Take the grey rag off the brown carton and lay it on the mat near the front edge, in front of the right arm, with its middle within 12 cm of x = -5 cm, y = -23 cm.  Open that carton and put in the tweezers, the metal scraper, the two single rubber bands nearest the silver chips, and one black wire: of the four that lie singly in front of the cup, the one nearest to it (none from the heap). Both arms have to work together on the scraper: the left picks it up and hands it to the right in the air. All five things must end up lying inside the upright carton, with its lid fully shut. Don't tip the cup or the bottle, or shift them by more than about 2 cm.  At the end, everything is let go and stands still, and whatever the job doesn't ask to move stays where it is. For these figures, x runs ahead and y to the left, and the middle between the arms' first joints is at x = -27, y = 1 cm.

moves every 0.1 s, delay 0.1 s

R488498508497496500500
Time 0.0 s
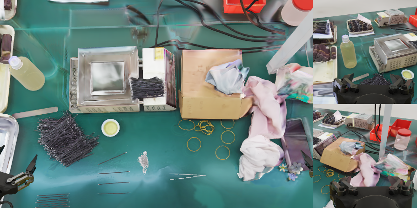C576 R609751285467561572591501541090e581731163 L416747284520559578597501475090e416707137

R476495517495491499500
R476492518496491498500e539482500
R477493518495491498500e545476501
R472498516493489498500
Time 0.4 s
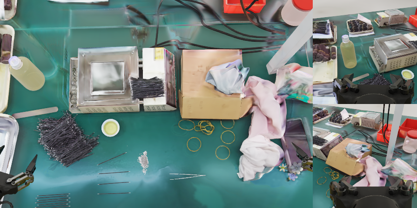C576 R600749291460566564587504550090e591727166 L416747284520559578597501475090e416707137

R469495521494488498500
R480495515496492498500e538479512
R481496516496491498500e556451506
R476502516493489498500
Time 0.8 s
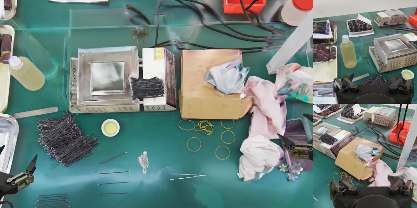C576 R590746299453569555580507560090e609716172 L416747284520559578597501475090e416707137

R472505517491487496500
R483504510494492497500e543449525
R483505511495491495500
R478506517494489493500
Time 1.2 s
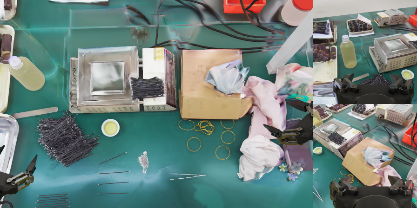C576 R580747306450576540571509570090e629693185 L416747284520559578597501475090e416707137

R479501518496490494500e530455547
R483502515498490489500
R483506513498489485500
R479503514499487484500
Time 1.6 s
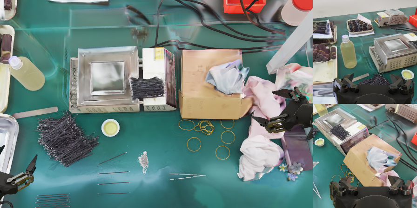C576 R574748312456583533563503577090e636677202 L416747284520559578597501475090e416707137

R480503516499487483500
R480504516499487482500
R482506515499486481500
R481509513499486482500
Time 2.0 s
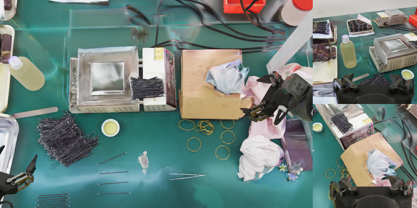C576 R566748319471592527549490587090e636653226 L416747284520559578597501475090e416707137

R482509515499487483500
R481508515499487483500
R482508515499488484500e457455560
R486506510499492490500e463462542
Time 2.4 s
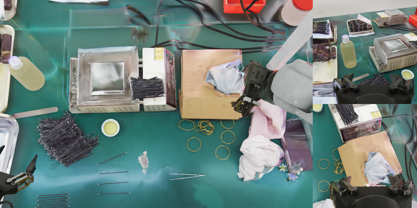C576 R558751326488596524531481593090e625636249 L416747284520559578597501475090e416707137

R493504508500493490500
R494503509500494491500
R491504508500494493500e466477526
R492504507500495494500e465475523
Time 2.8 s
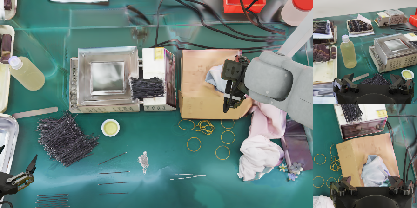C576 R554752329497597523520478595090e611625262 L416747284520559578597501475090e416707137

R498502506500496493500
R497501505500497495500
R497502504500498497500e475484511
R495502504500498497500e471481511
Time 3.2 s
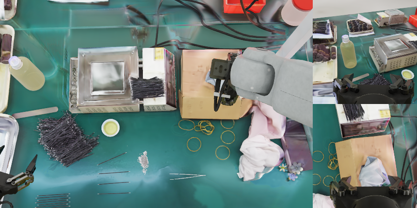C576 R552753331501597523516477596090e602620267 L416747284520559578597501475090e416707137

R500500505501497495500
R497500505501497496500
R498501503e474485507
R499501502e478486505
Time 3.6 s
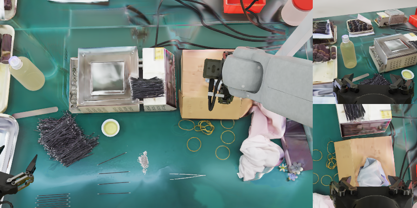C576 R551754332504597523513476596090e594616269 L416747284520559578597501475090e416707137

R504498502
R501499502
hold
hold
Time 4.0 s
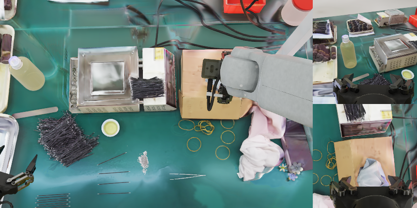C576 R552754333505597524512475596090e589614272 L416747284520559578597501475090e416707137

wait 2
R503514505
R505528509
R506525504e484507516
R504526503e480507517
R505530508
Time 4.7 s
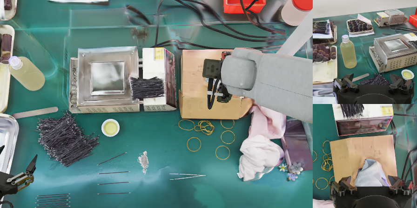C576 R553762336505597525512475596090e587618276 L416747284520559578597501475090e416707137

R503524503
R502517500
R500515503e489508510
R500516503e487507510
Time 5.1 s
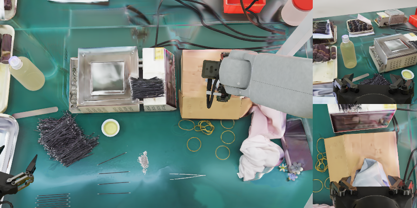C576 R553770338505597524512475596090e583622280 L416747284520559578597501475090e416707137

R501514501
R501508500499500499460
R500504499499500500460
R500501499500500500460
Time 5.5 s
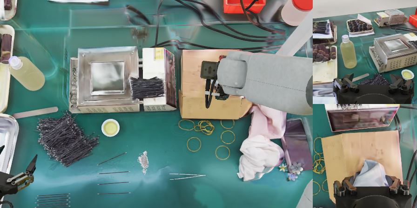C576 R553773339505597524512475596058e580624282 L416747284520559578597501475090e416707137

R500501497499500500460
R501502497499500500460
R501502497499500500460
R500502498499500500460
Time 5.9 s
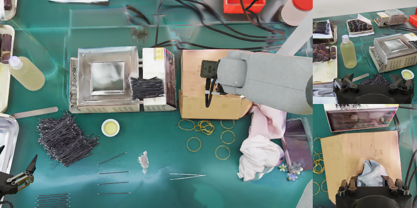C576 R553773339505597524512475596053e580624282 L416747284520559578597501475090e416707137

R500501498
R500501498
R500500498
R500500498
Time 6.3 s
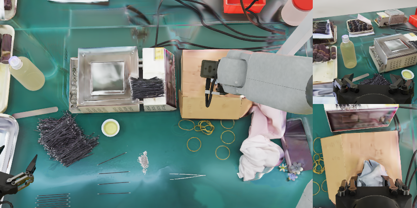C576 R553773339505597524512476596053e580622281 L416747284520559578597501475090e416707137

hold
R500484496
R500469493
R500455493
R500449491e502460470
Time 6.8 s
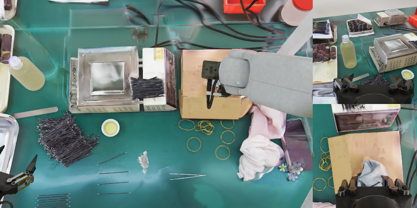C576 R554762333506598521512478597052e581616277 L416747284520559578597501475090e416707137

R499467496e499473480
R499485504
R499496504
R499497504
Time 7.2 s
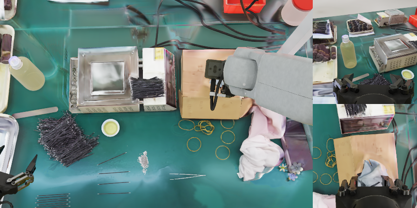C576 R554757332506597522512477597051e582610272 L416747284520559578597501475090e416707137

R499497504
R499497505
R500497504
R500498503
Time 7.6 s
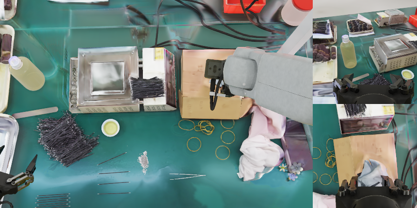C576 R554757333506597523512477597051e581610272 L416747284520559578597501475090e416707137

R500499502
hold
hold
hold
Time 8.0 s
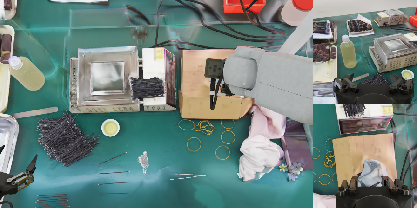C576 R554757333506597523512476596051e581610272 L416747284520559578597501475090e416707137

hold
hold
hold
R499500485499504501490
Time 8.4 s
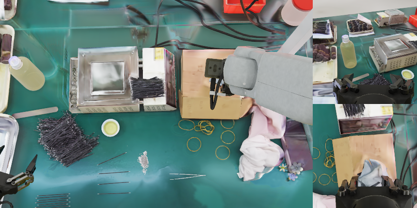C576 R554757333506597523512476596050e582610272 L416747284520559578597501475090e416707137

R498500470498508502490
R496500465497508503490
R496500466498508503490e500490491
R496500465498509503490e496488491
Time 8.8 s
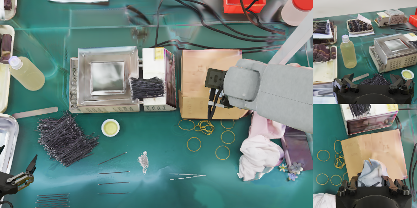C576 R553757321504598520525479595050e584608269 L416747284520559578597501475090e416707137

R499501461496509501490
R500500475498506501490
R498503475498506502490
R498506468497509503490e496494497
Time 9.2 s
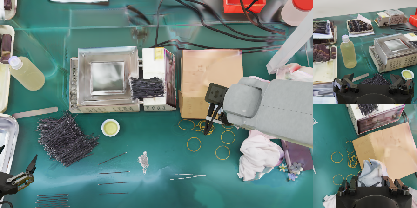C576 R553757310505598517536482592050e584605266 L416747284520559578597501475090e416707137

R498508460496509503490e494494497
R502504475498505500490
R499507475498506501490
R498511470497509502490
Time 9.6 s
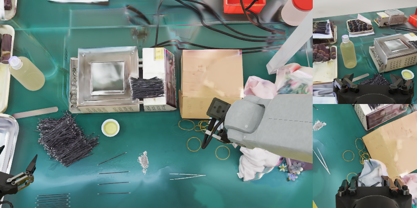C576 R553760299504599514547486587050e584604266 L416747284520559578597501475090e416707137

R497515460495510503490e506508504
R498510473497506502490e502504503
R499512474497505502490
R498516470497508502490
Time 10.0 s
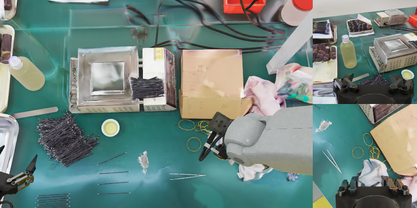C576 R552764288502599510556490582050e586607268 L416747284520559578597501475090e416707137

R498520462496510502490
R498514473497506502490
R499515474496506502490e514519507
R499520473497509503490
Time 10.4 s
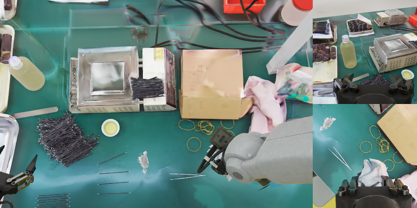C576 R553771276500600507567495574050e589615272 L416747284520559578597501475090e416707137

R495524465496511504490
R498516474496507502490
R499520480497502501490
R499525486499502501490
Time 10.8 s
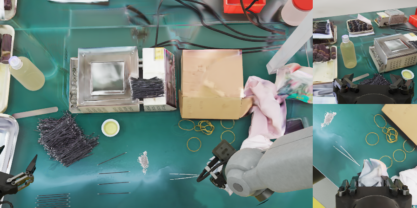C576 R552778269498600505573498569048e592623276 L416747284520559578597501475090e416707137

R499526483497502500490
R498521486
R500515490e505520506
R500513491e507517503
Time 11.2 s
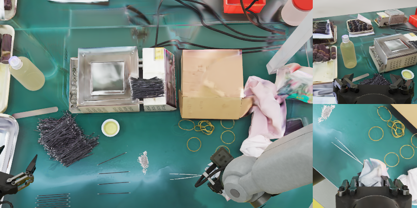C576 R552786264498600503574499568048e592632280 L416747284520559578597501475090e416707137

R499512495
R500511495
R500509496
R501507497
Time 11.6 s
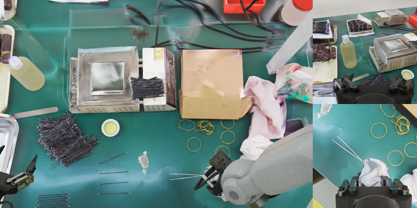C576 R552790264498600503574500567048e593637282 L416747284520559578597501475090e416707137

R501507497
R502507497
R502507497
R503507497
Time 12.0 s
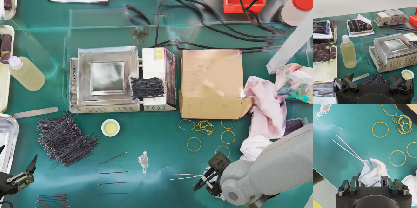C576 R551792263497600503574500567048e593639283 L416747284520559578597501475090e416707137

R503506497
R503504498500500500540
R504502497500500500540
R504502497499501499535
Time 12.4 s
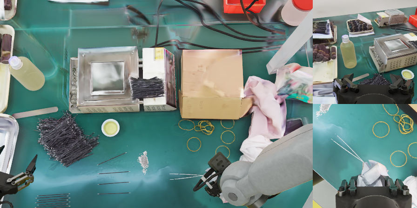C576 R552793263497600503574500568073e593640283 L416747284520559578597501475090e416707137

R501501498499501500516
hold
hold
hold
